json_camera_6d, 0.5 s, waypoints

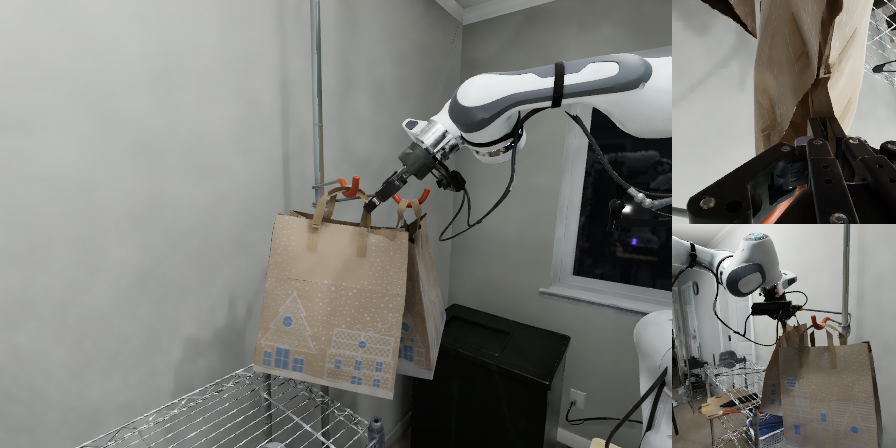R 76 -39 750, -70 69 21, -14 17 -98, 8. Camera 594, -1 -99 -16
{"arm": {"position": [0.076, -0.039, 0.750], "rotation": [0.705, 0.709, 0.023, -0.135, 0.166, -0.977], "gripper": 0.008}}

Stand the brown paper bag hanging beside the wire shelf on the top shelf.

{"arm": {"position": [0.084, -0.083, 0.709], "rotation": [0.734, 0.679, 0.016, -0.130, 0.163, -0.978], "gripper": 0.000}}
